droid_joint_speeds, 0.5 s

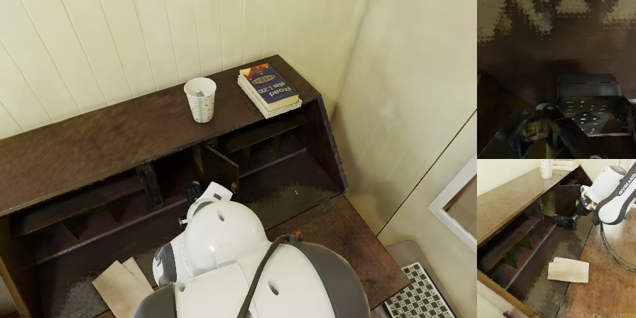R joints -14 22 4 -137 3 193 -4, 613 -105 57, 52 -7 -85, 14 99 0, 56. Camera 148 -2 897, 57 -28 -77, -44 -90 0

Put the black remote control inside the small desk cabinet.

[0.15, 0.48, -0.08, 0.72, 0.05, -0.08, 0.01, 0.82]
